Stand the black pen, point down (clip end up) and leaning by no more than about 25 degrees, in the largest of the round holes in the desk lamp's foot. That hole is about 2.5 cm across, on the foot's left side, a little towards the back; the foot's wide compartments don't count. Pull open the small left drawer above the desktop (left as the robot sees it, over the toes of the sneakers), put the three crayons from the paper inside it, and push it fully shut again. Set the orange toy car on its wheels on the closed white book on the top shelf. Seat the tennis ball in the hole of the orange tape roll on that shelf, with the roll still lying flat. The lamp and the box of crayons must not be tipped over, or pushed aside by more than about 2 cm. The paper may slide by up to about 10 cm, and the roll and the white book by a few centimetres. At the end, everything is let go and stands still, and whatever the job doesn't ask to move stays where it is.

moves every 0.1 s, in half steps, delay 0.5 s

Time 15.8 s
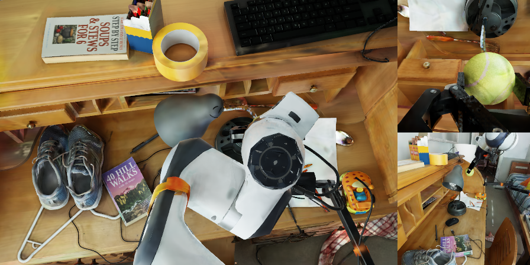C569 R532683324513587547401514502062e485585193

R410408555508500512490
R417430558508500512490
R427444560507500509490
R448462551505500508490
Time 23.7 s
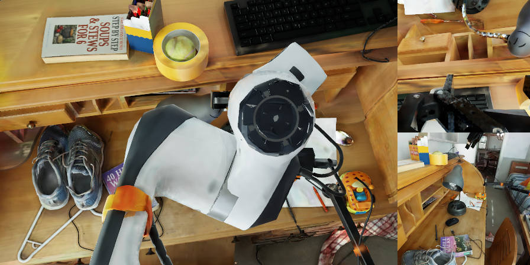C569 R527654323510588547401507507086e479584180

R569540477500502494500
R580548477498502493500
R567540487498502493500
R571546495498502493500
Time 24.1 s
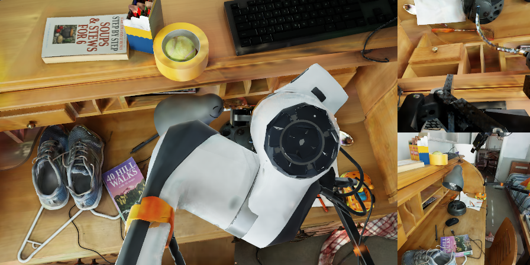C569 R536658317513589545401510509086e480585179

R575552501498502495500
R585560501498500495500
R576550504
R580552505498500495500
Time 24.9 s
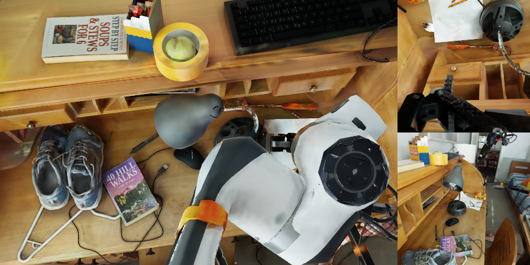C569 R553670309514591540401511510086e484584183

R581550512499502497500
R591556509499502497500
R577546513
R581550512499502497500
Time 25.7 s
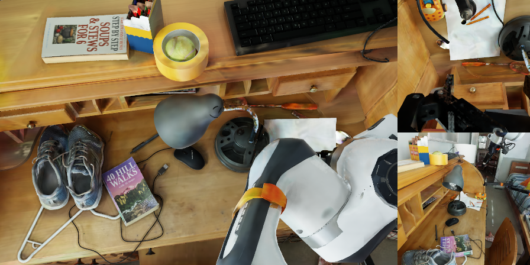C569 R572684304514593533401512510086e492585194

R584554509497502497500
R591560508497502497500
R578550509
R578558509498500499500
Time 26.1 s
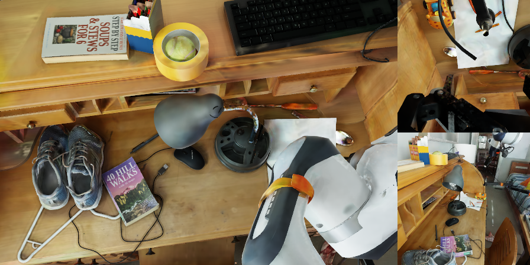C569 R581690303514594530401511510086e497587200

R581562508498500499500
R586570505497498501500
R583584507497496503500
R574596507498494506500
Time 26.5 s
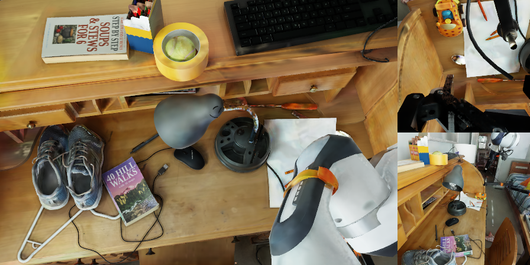C569 R590697301514595527401512510086e503589206

R565604508498492510500
R556608511498490510500
R550608515499488513500
R545608515499486513500
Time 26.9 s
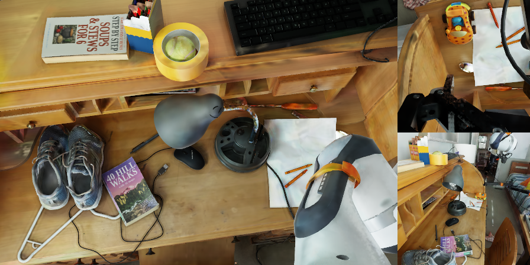C569 R599704300513596525401512508086e509593213

R536584518502490511500
R536584518503490510500
R537588516502490511500
R535594516504488512500
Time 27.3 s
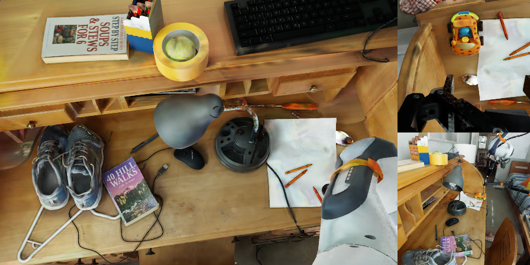C569 R607720298507597522400507502086e518600220

R533582515505492510500
R533578515505494510500
R528568515503494508500
R526560516503494508500
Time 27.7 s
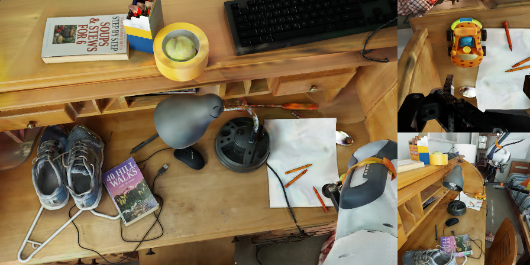C569 R610729298502598521400502497086e525606225

R522554515503496508500
R520548514504496506500
R518542514506498507500
R516538513507498505500
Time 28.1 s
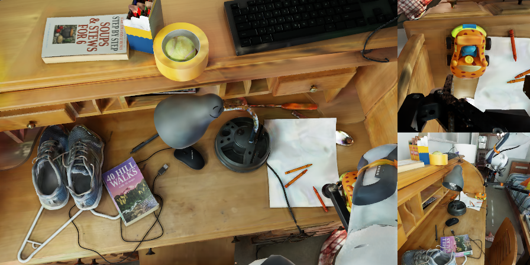C569 R613739298496598520400498492086e531613228

R515536510506500507500
R513536510504500506500
R513536511504500506500
R513530511505500504500
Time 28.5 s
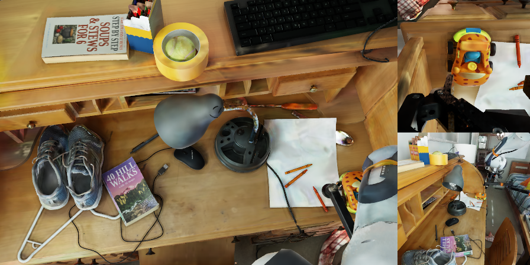C569 R615745298494598519401496489086e534618229

R510526513506500502500
R509520510506500502500
R507518509506502502500
R505516508506502502500
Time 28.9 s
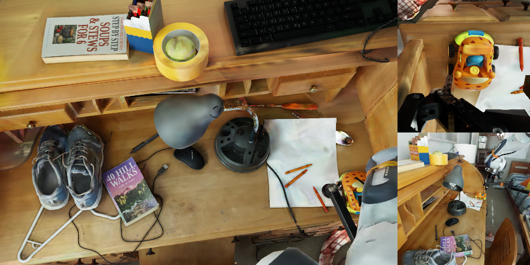C569 R616748298492598519401494487086e536620230

R505516508506502502500
R506516507506502502500
R507512505
R505506504
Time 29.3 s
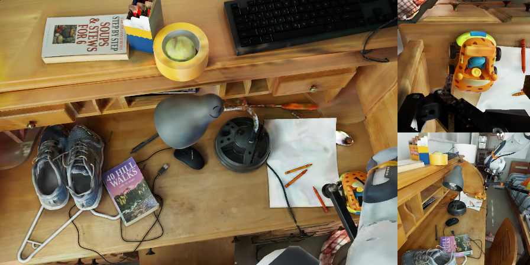C569 R616749298491598518401494487086e537622230

R503502503
R500498504
R500498504
R500498500
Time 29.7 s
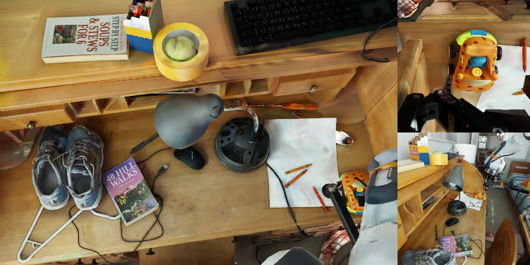C569 R617751299490597520401492487086e539623230

hold
hold
hold
hold
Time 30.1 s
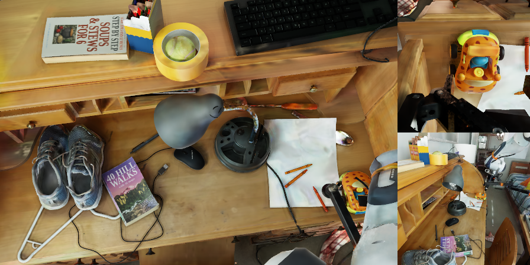C569 R617751300490597521401492487086e539624230

hold
R497500497
R497500497
R497518501496502500500
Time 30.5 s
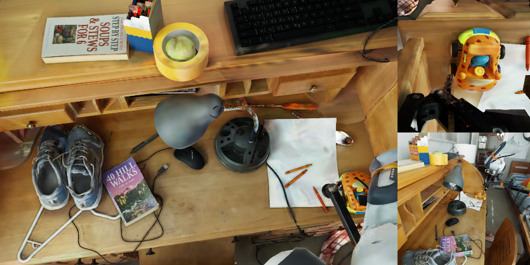C569 R617751300490597521401493487086e539624230

R495536507496506500500
R496554511494508500500
R499568514492510499500
R502568516492510499500
R506562517494508500500
R511552517496506499500
R513544516
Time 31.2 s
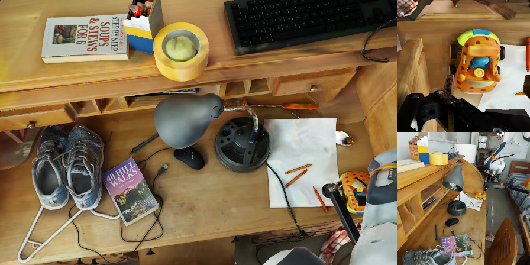C569 R616755300490597520401492489086e540626231

R510540513
R506538513
R506528513
R506518513
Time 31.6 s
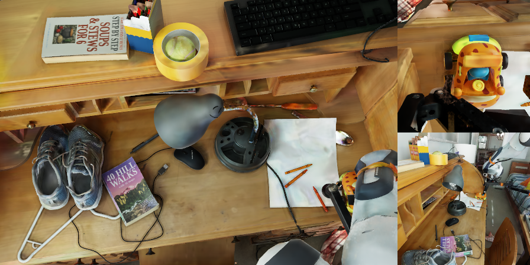C569 R614763301490598518401492491086e540630234

R508508514
R508502512
R508502512500502500460
R506502511500502500460
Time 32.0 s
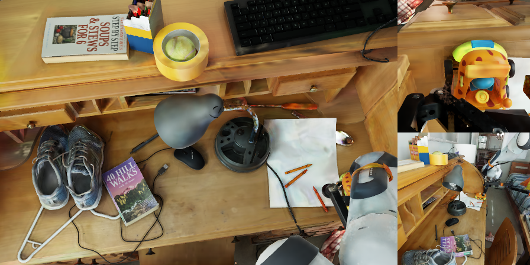C569 R614768301491598518401493491086e541633235

R505504508499502502460
R504504506499502502460
R499506502499502502460
R498506499497500501460
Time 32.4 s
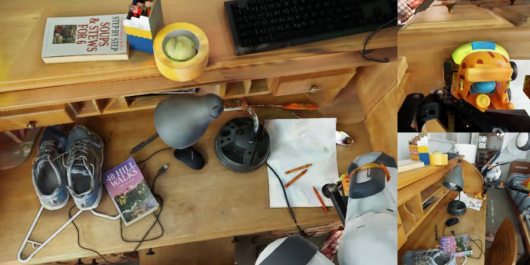C569 R615769302491598518401493491083e541634235

R497506497497500501460
R497506497
R496506494
R496506494
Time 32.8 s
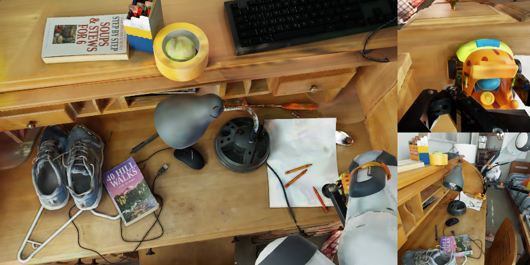C569 R616768303492598519400493493066e542635236

R496504494
R496476494
R496448494
R498412495
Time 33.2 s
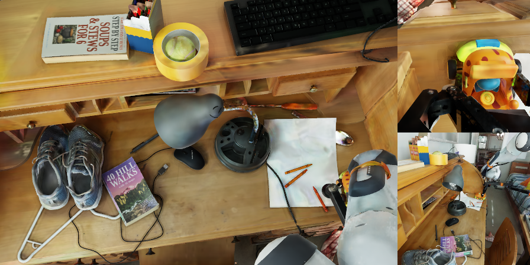C569 R616768304492598519400493493066e542635236

R499376497
R498348499
R497334497
R492370493
R486412486
R484452481
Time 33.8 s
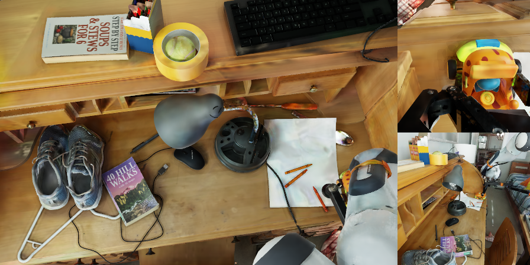C569 R616765304492598518401493493066e540633236

R483476478
R486480480
R489476483
R492472488
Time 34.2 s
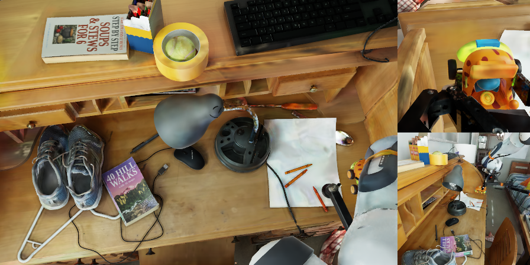C569 R618747306492598519401493493066e538626234

R493474491
R493482495
R497492497
hold
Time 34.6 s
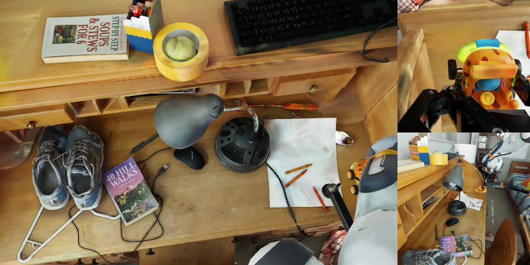C569 R616747304491598517401492493066e536623233

R503508503
R505510504
R506508507
R508506507
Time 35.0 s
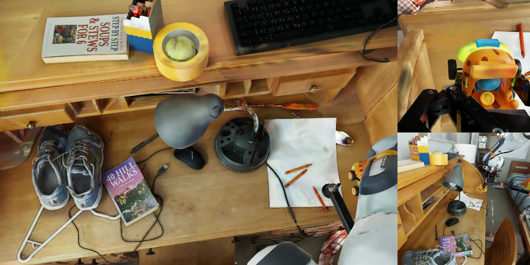C569 R615743303491598517401493493066e535621232

R508506507
R508506507
R509506505
R507506505
